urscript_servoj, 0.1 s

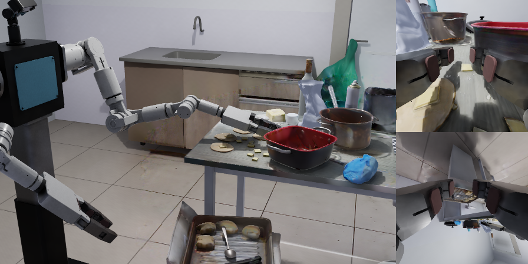R joints 119 -84 80 111 36 -99 -17, 554 -257 -63, 44 51 -74, -70 71 7, 58. L joints -115 -95 85 -82 15 32 -8, 928 583 44, 95 16 -28, 16 -99 -3, 51. Torso joints 342. Base. Head 20 57. Camera 1307 -1278 734, -37 86 -34, 92 39 0
servoj([2.0758, -1.4684, 1.3928, 1.9313, 0.6287, -1.7264, -0.2962]) # right
rq_move(108) # right
servoj([-1.9986, -1.6523, 1.4848, -1.4286, 0.2642, 0.5647, -0.1474]) # left
rq_move(127) # left
set_torso([0.342])
set_base([0.000, 0.000, 0.0000])
set_head([0.3505, 0.9984])

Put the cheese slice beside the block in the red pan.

rq_move(115) # right
servoj([-2.0039, -1.6946, 1.4613, -1.3857, 0.3266, 0.5093, -0.1591]) # left
rq_move(108) # left
set_head([0.3493, 0.9968])
